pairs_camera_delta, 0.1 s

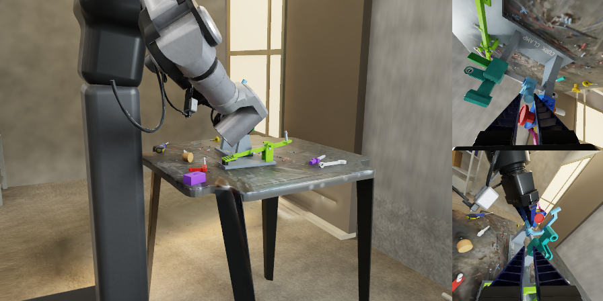R 19 -106 1249, -12 -17 98, 82 -57 0, 17. L 0 -132 1381, 66 64 39, -63 19 75, 29. Camera 325, 0 -98 -22

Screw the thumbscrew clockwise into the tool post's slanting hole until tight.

R: position x=+0 y=+0 z=+0 grip=-1 | L: position x=-3 y=+2 z=+3 rotation rx=-17.6 ry=-17.7 rz=-10.6 grip=+1
